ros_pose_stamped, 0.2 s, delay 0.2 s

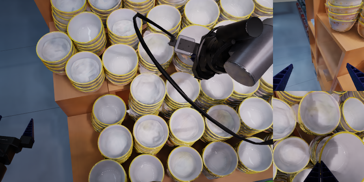R 475 -263 376, 50 20 -84, 81 -45 38, 3. L 432 308 236, 91 -28 -30, -29 -96 2, 103. Camera 131 -30 1023, 38 -7 -92, -19 -98 0
right_pose: {position: {x: 0.4749, y: -0.2630, z: 0.3762}, orientation: {x: 0.805, y: 0.521, z: 0.278, w: 0.054}}
right_gripper: {position: 0.0034}
left_pose: {position: {x: 0.4322, y: 0.3085, z: 0.2363}, orientation: {x: 0.799, y: -0.113, z: 0.584, w: 0.093}}
left_gripper: {position: 0.1034}

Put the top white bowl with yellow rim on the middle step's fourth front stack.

right_pose: {position: {x: 0.4906, y: -0.2728, z: 0.3438}, orientation: {x: 0.807, y: 0.520, z: 0.275, w: 0.052}}
right_gripper: {position: 0.0000}
